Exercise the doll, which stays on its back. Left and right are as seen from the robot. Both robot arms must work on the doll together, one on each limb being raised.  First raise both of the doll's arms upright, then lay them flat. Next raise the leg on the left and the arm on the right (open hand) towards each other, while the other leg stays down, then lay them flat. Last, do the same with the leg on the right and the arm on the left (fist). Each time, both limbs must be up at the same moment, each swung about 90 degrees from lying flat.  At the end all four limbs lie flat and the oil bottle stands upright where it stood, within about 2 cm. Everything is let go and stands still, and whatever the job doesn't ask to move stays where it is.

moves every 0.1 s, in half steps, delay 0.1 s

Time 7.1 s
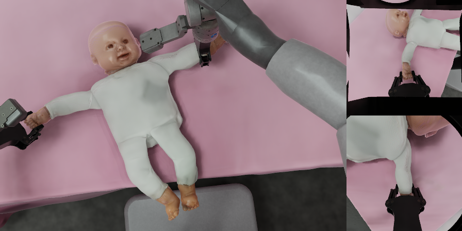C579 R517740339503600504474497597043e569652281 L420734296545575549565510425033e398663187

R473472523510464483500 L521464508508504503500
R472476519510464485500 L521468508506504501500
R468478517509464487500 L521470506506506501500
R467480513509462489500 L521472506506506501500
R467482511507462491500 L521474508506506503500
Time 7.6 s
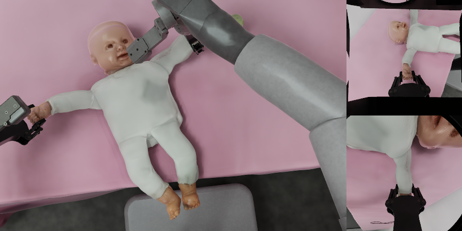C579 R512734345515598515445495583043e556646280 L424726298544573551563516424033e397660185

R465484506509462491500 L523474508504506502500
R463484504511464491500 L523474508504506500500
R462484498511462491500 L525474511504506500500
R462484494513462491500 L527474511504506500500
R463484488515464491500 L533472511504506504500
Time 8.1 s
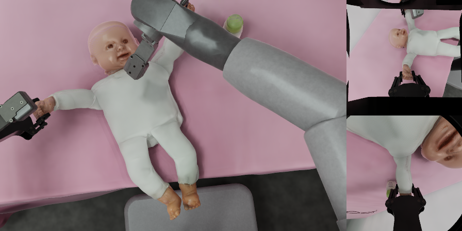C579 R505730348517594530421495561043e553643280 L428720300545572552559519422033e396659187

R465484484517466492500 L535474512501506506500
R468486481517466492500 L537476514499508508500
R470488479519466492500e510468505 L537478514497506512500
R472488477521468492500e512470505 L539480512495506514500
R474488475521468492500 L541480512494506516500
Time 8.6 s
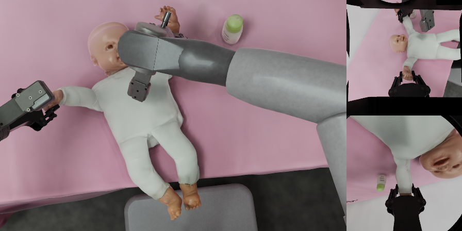C579 R498726345513585551407494535043e556637282 L435715304540577550555523420033e395659192

R479492474521468494500 L541482514492504517500
R481494474522468496500 L541484514492504519500
R488498479512482499500 L531490509495504510500
R492500479510484499500 L527492509495502510500
R490498481514480499500 L523496508493500513500
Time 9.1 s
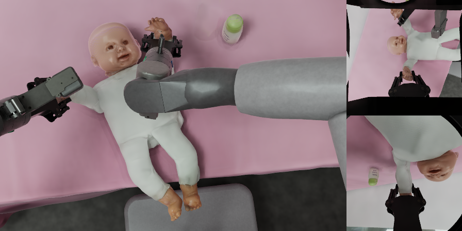C579 R495724342503574567401494512043e559633283 L441712307529585544550526417033e396661203

R490500479514480499500e520508504 L529494511495502512500
R493502485506490501500e518514504 L519496506497502506500
R495504485504492502500 L516498504496502504500
R496502483506490501500 L516500504495502508500
R496502483508488501500 L519498506495502508500
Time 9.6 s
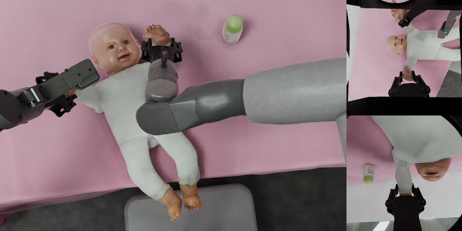C579 R494723339495567574400494499043e563633283 L445711308521589541548527416032e397662211

R494502483508486501500 L517498506495502508500
R494504483508486501500e518512502 L518500504495502508500e500482534
R495504485504492500500e516516502 L514500503e498480522
R499506490 L504500500
R497504492
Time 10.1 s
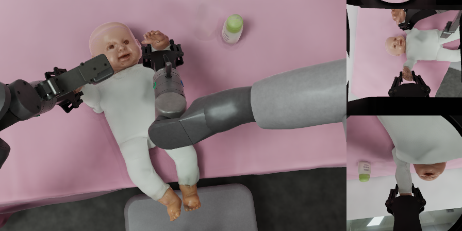C579 R493722338488561578401494490043e565634284 L448710310516591538545527415032e398660217

R497504492
R497504492
R497504492
R497504492
R497504492
R497504494
R498504496
R498502496
R498504500496504500500 L498502498500500496500
R500504502492508499500 L494502495503500494500
R501506510484518500500 L481506490507498487500
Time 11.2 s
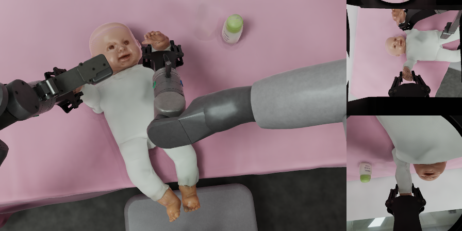C579 R493722338490563577400494493043e565634284 L448710309518591538546527415032e398660216

R502508516476526500500 L471506485510498481500
R506508519474530501500 L466510482510498479500
R508508519474530503500 L466512482510500479500
R512510519476530504500 L464516482510498479500
R512510519476530504500 L462518482508498481500
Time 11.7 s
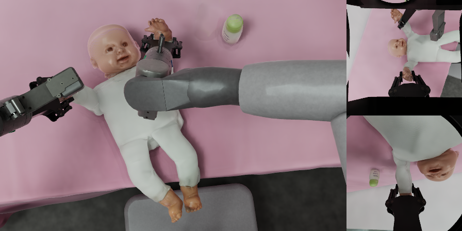C579 R495724342506578562402493518043e561637283 L442711307535582546550525417032e394655201

R516512520475530506500 L462522480506498484500
R518512520477532508500 L462524482505496486500e489436473
R522514518479532510500 L462528480503494488500e492440483
R522514516481532510500 L462530478499494492500
R527514513481534510500 L466534478497496494500
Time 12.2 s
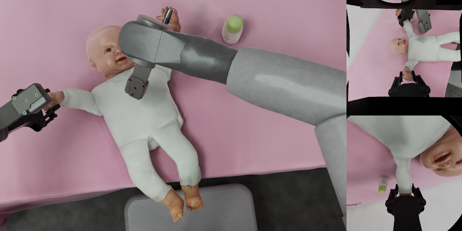C579 R500728345514590541411494545043e556642281 L434715303545572553556523421032e391643193

R527514511483536510500 L470534481496496496500
R529516507487536509500 L474532483494494497500
R530514503489536509500 L476532483494494499500
R530514497489538509500 L481528486494496499500
R529514495489538509500 L483528486494496499500
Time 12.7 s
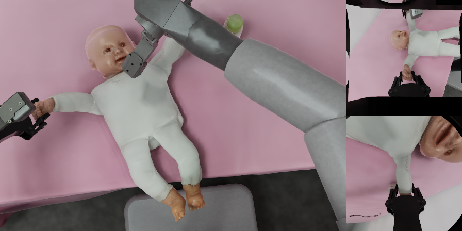C579 R506732346516596522430495571043e554646280 L427722300545572553561518423032e391639192

R529514491491538511500 L485528490494496497500
R529516489493538511500 L485530490494496497500
R529518487493538511500 L487530491
R528518485493536513500e539498510 L487530491496498498500
R528522483492536515500e551498509 L487536491494496495500
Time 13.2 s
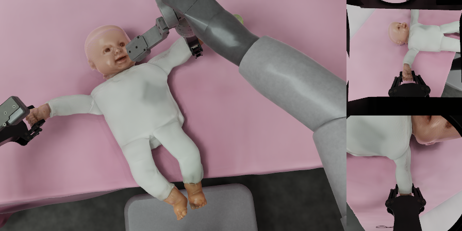C579 R512736342510599509458496591043e560649281 L422728297545574551563514424032e392643192

R530522483492532515500 L487538493492496495500
R526530483492530521500 L487546493490498495500
R526538485491528525500 L486552495490496495500
R521540492493518525500 L490554497490496495500
R514536497494508521500 L496546502492498495500
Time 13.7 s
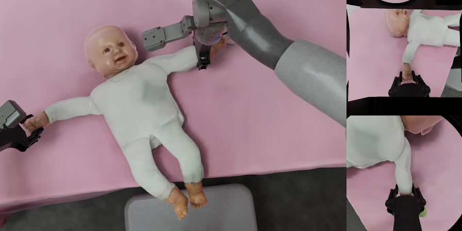C579 R516744337491600501484498599043e574653281 L419740294546576546566505425033e394653192

R512530501494504517500 L498538504494498495500
R512526501497504514500 L500530504496498498500
R512516501499502506500 L500516504
R510512503500502504500 L502512504498500500500
R508512505497500506500 L500514504
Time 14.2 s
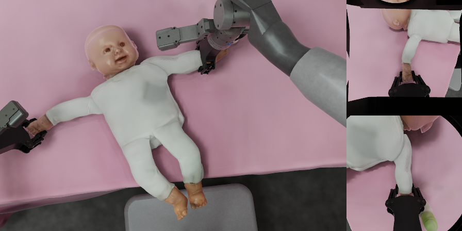C579 R517749336478597498486499599043e580658279 L418748294548577542567500426032e396661194

R508512505497500506500e502498500 L502516504498500498500
R508512503499502506500e502498500 L502514504
R508510505500500504500 L500512504498500500500
R508510505500500504500 L500512504
R508510505 L502510504498500500500
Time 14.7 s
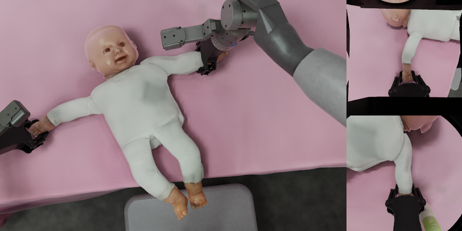C579 R517752336471596496486500599043e581659279 L418752294549577541567497425032e397664196

R508506503 L500506504500500500540
R510502505 L500500504500500500540
R508502505 L500498504500500500530
R508502505 L500498504502500500511
R508502505
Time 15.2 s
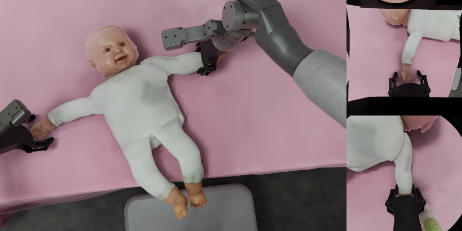C579 R517753336470595496486500599043e580659279 L419753294549577540566496425071e398666196

R508502503
R506500503
R504500502
R504500502
hold
hold
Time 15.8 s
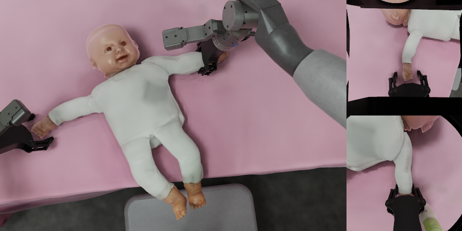C579 R517753336471596496486500599043e580659279 L418753295549577540567496425071e397664196

hold
L496486496
L495470489
L503446472510508505500
L515430455521514508500
L530442443525520511500
L541466438525522513500
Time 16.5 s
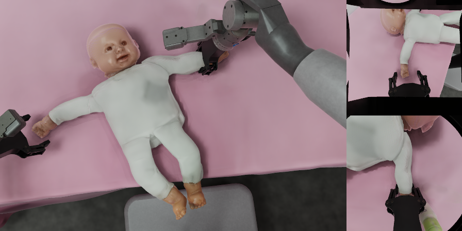C579 R518753336471596496487500599043e580659279 L420740290549573547562508422071e393650191

L531490453511514507500
L534500447509516507500
L543488452523518508500
L532496459513514507500
L534500459513512507500
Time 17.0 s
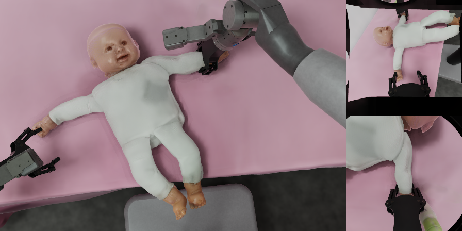C579 R518753337471596496487500599043e580659279 L430735281551567554549529418071e391624198

L544492460525516511500
L536494463514512503500
L536496467514512503500
L546494466527516511500
L537498470516510506500
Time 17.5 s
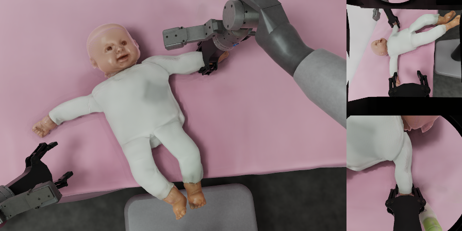C579 R518753337471596496487500599043e580659279 L439733273554560559536548420071e392620200

L537502470516510504500
L548502465525518509500
L537504470516510504500
L535506471516510504500
L548506465525516509500
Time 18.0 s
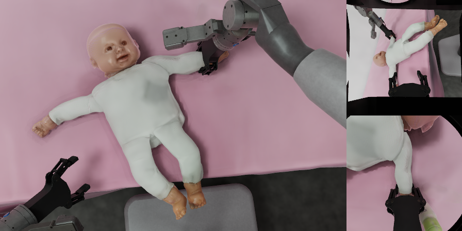C579 R518753337471596496487500599043e580659279 L449732266558552563523563426071e391624198

L537506472516510506500
L537508474516510506500
L549508469525516509500
L537510474516510504500
L535512475516510506500
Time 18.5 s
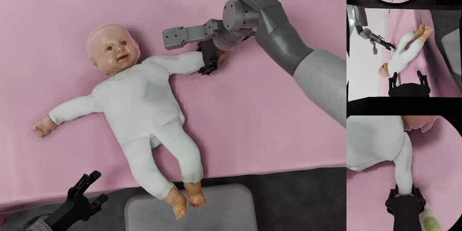C579 R518753337471596496487500599043e580659279 L461733258564543564510578438071e391633193

L547514471527516511500
L534510477516510504500
L534514479516508504500
L549518473527516511500
L534516479516510506500
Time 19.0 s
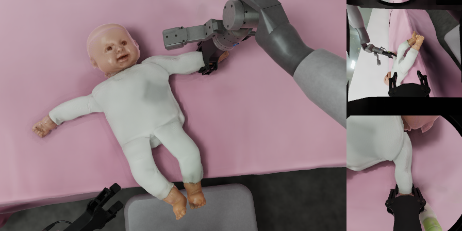C579 R518753337471596496487500599043e580659279 L472736252569535563497589455071e392643187

L534518483516510506500
L549524477527516509500
L534518485518508504500
L527520491514508505500
L533522491519512508500
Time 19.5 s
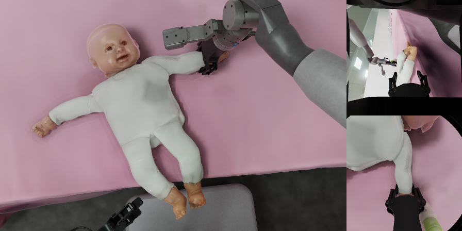C579 R518753337471596496487500599043e580659279 L482740247574528561488595472071e396655181

L535526492517510506500
L519516496510506503500
L512516501508504503500
L514518501510506503500e517528488
L514518501510506503500
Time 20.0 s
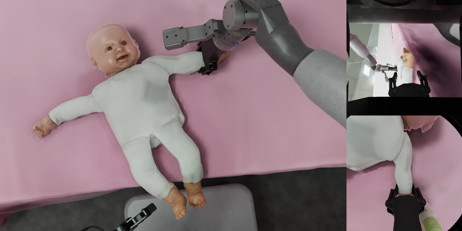C579 R518753337471596496487500599043e580659279 L489744246578524558482597485071e400663179

L508516503508504503500
L508514503508502503500
L508512503506502503500
L508512501506504503500
L508514501506504503500
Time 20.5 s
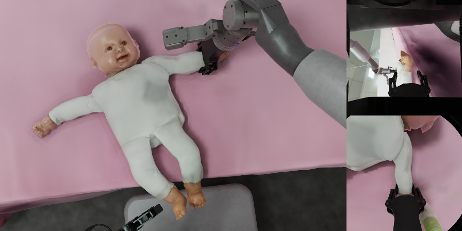C579 R518753337471596496487500599043e580659279 L491747246580521556479598492071e403668177

L506510501
L502504502
hold
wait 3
L509504507
L521506514
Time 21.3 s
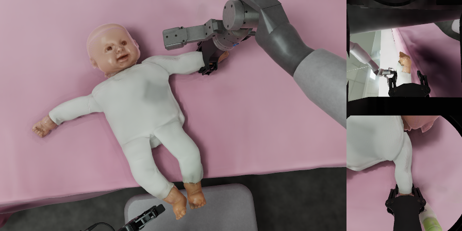C579 R518753337471596496487500599043e580659279 L493749246580521556479598494071e404671177

L530506521
L530506521
L526504519
L521504514
L515502512
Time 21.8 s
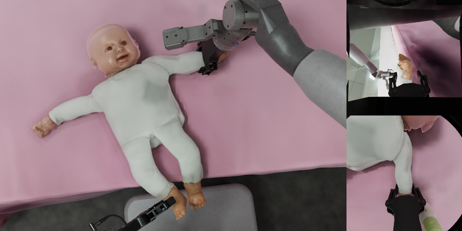C579 R518753337471596496487500599043e580659279 L499750251580521556479598494071e408676178

L513502509
L513504507502502500500
L513504507
L511502509
L509502507
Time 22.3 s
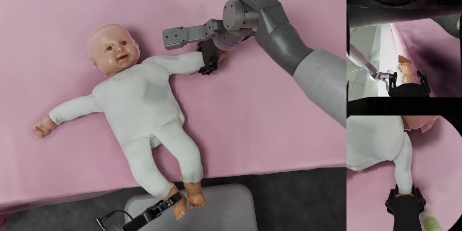C579 R518753337471596496487500599043e580659279 L502751253581521555478598495071e409678179

L506502503500500500460
L502502500500500500460
L502500500500500500471
L502500500500500500488
L500500500500500500490
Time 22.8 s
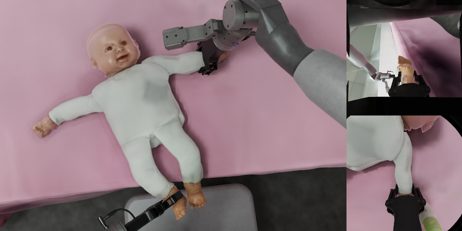C579 R518753337471596496487500599043e580659279 L503751254581521555479598495042e410679179

L500500500500500500491
L500500500500500500491
R500496500500500498500 L502490500494500497504
R500490500501500494500 L502482498490500495500
R500476500504500484500 L500462496479500488500
R500464500504498476500 L501446494470500483500
R494458501507496473500 L498438498466502480500
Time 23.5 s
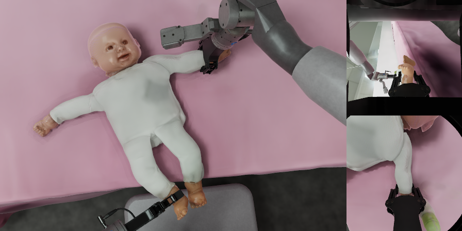C579 R519750337479598497488500599043e579657280 L504746254582521553485598484041e407676179

R490458501507494475500 L498438500466502480500
R485458507507486475500 L494440503468500481500
R481460512507480475500 L493440507468500481500
R476464520508474477500 L493446511470502483500
R474468521508468479500 L491450511473502485500
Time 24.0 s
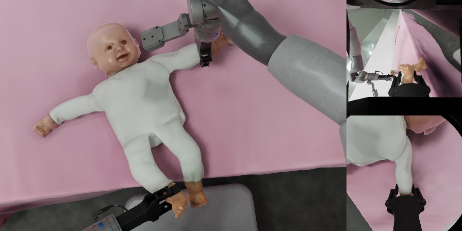C579 R517740339502600502477498597043e568649282 L503731255586522547503589454041e400666182

R471472523508464481500 L491456513477502488500
R471476523508462483500 L491462513479502488500
R472478519507462487500 L490466515481502488500
R472480517509464489500 L490468515483500490500
R472482515509464489500 L490470515483500490500
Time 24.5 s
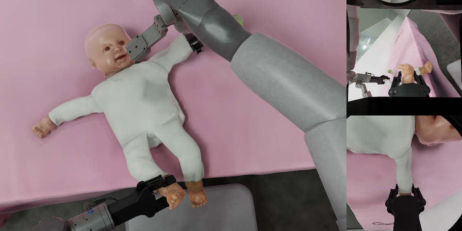C579 R512734345515598512447497585043e553645280 L501721258589520542512576436041e396659185

R471484513509462489500 L490470517483500490500
R467486509509462489500 L490472519485502490500
R464488502509462491500 L488474519485502490500
R462488496509462491500 L486472523483500490500
R463486492511462491500 L485472525481500490500
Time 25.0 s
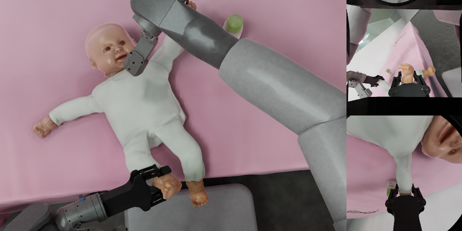C579 R505730348518594528422497563043e551645279 L499715262591518538519563425041e395655188

R467484489515464491500 L483470530479500488500
R469484487517464490500 L481470532477500488500
R472486483519464490500 L478472534477500488500
R474488481521466492500 L478476534479500488500
R478488480523466492500 L478478536479500488500
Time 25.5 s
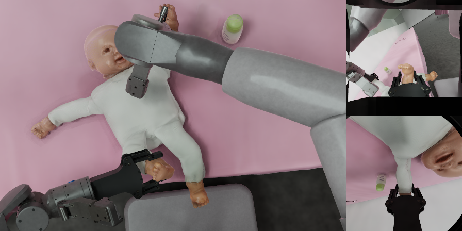C579 R498726346514587547406496535043e555641281 L495707269593515534525542413041e394654191

R480490478523466492500 L478480538479498488500
R484492476523468494500 L478482538479498490500
R487494474522468496500 L478484538481498490500
R494498481512480497500 L485492525490498495500e504516500
R498502482510484499500 L486494523490498495500e506518501
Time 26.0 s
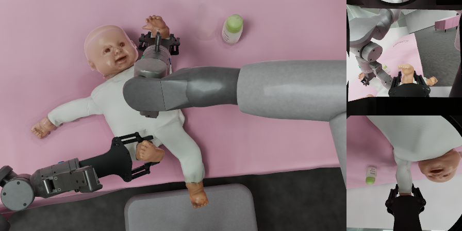C579 R493723342502575566400496508043e561636283 L491703276594511531528523407041e394656193

R496500483514482499500 L483492524487498493500
R498500484514480499500 L485494525487498493500
R501502488508488499500 L490496517494498495500
R503502490506492499500 L491498513494500497500
R501502490508490499500 L490498515492500497500
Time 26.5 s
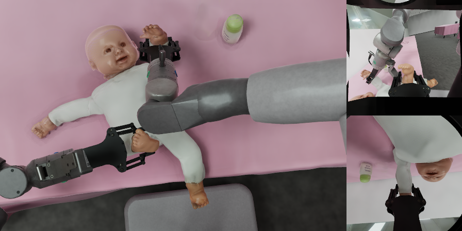C579 R492722339493568573400496494043e564634284 L489701280595509530529513405041e395659194

R501502488508488501500e518508502 L490498517492498497500
R501502488508488501500e520510502 L490498515492498495500
R501502488508490501500 L490498515492498495500
R501504490506492501500 L491498513494498497500
R503504494 L493500509
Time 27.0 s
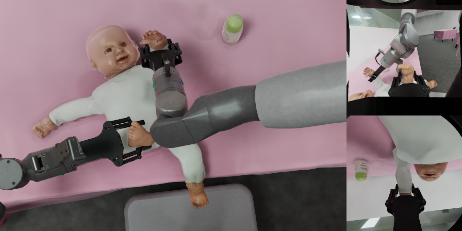C579 R492722337485561577401496484043e567635284 L487701283595507530529505405041e396661195

R502504496 L495500506
R502502498 L495500506
R502502498 L496500504
R502502498 L496500504
L498500504
L498500504
L498500504
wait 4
R502502502496504500500 L502502496504500500500
R502502504492508499500 L505502490506500503500
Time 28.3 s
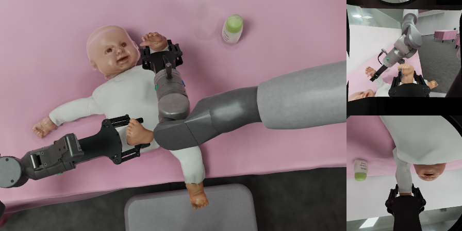C579 R492722337484561577402496483043e567635284 L486701284595507531530505405041e396661195

R503504512484520498500 L512506479511500507500
R502506518478528498500 L517510470517502512500
R502506520476530500500 L520512464519502512500
R502506520478530500500 L520514462519502512500
R504506519478528502500 L520516462519502512500
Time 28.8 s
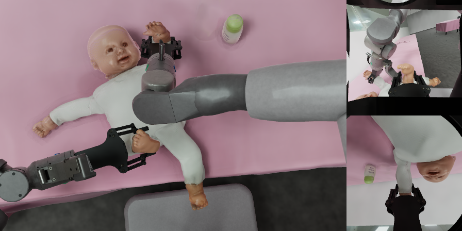C579 R494723341500573568400496504043e563637283 L489702279594510532530521407041e395658193

R504506517476528504500 L518518462519502512500
R506508517475530507500 L518520464519502512500
R506508517477530508500 L520522464519500512500
R511510515479530508500 L520526462519500512500
R513510513481532508500 L518528462519502512500
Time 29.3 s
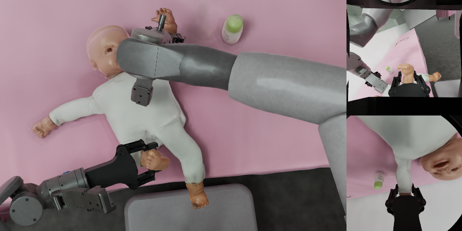C579 R498726345514586549405497532043e557641282 L494706272593514535526543413041e394655190

R517512512481532510500 L518530462519502514500
R517514512483532510500 L518532464521500514500
R519516508485534511500 L518534466519500512500
R522514502487534511500 L517532470517500510500
R522514498487534511500 L515530473515500510500
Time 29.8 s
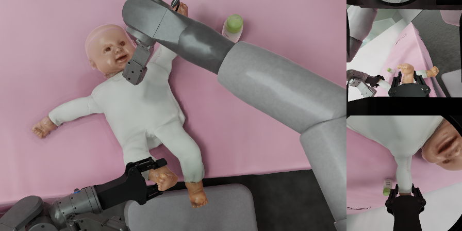C579 R504730347518594530419497558043e551645279 L498713264591518538520563424041e395655187

R522514496489536511500 L513528475513500509500
R523514492491538511500 L512528477513500509500
R521514490491536511500 L512528477515502510500e512520479
R521516488491536511500 L512530477515502510500e512522477
R522516486493536511500 L512528479515500510500
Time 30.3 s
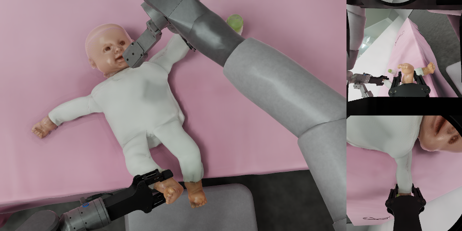C579 R510733345517597515441498581043e552648279 L500719260589520541513575435041e397659184

R520516484493536513500 L512530481515500510500
R520518482492534515500 L512532481517500510500
R520522480494534517500e559502512 L512536479519500510500
R520524480494534519500e563502511 L512540479521500512500
R522526484494526517500 L512548479525500515500
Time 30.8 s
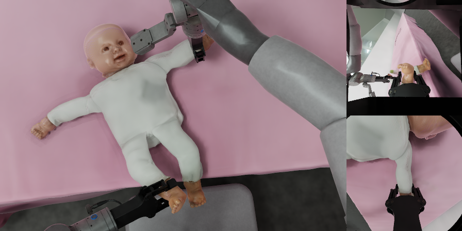C579 R515738340506600504471498596043e563651281 L502728256587522545504587451041e400664180

R518530486494524521500 L512552481529500515500
R513536491495518526500 L512556485529500515500
R511534495496510524500 L509554489527500515500
R506522499496504516500 L509534493515500510500
R502518502499502514500 L507528495513500507500
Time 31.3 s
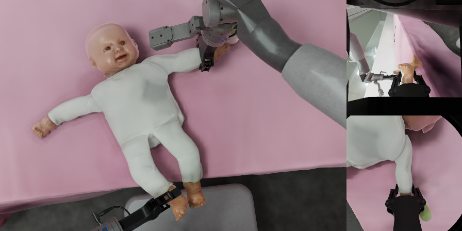C579 R518746336488599499486499599043e577656280 L503740254583522551490596474041e406673176

R498518504499502514500 L506530497517500510500
R500518502499502512500e508504497 L506528497515500508500
R500516502499502510500e506500499 L506522497512502505500
R502508504 L504514496506502503500
R501506506499500506500 L504512496506500503500
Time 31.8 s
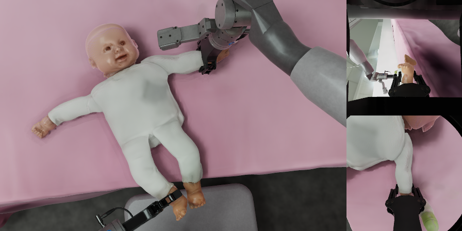C579 R518750336478597497487500599043e580658279 L503747254582521554484598486041e410677175

R500508504499500506500 L504512496506500505500
R500510504499500506500 L506512497506502505500
R500508504499500506500 L506512497508502503500
R500508504499502506500 L506512499508500503500
R498506504 L506508499
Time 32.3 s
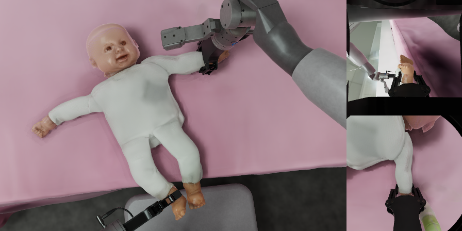C579 R518752336473596496486501599043e580659279 L503750254581521555480598493041e411679175

R500502504502502504530 L506502497502502500532
R500500504502500502530 L506500497500502500532
R498498504500500502522 L506500497500502500523
R496498502500500502506 L504500496500500500506
R494498501 L507498495
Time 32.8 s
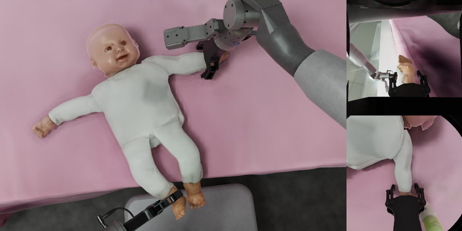C579 R519753337472596496487500599071e581660279 L503751254581521555479598494071e412680175

R496498502 L504500496
L502500496
hold
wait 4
R500484498 L486494495
R504468498 L473488491
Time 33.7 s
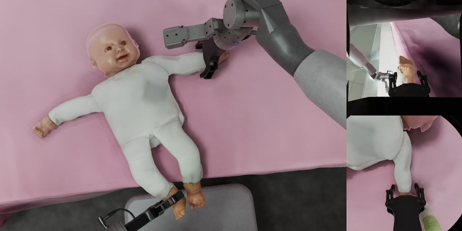C579 R518752336471596496487500599072e582660278 L503751253581521555479598494071e411679175

R511446491508494505500 L450482497490496497500
R514434483513488509500 L433476503483490494500
R514438481513488509500 L439478504484490496500
R513444471519484514500 L441482506480488496500
R514446457522480518500 L434482511473484493500
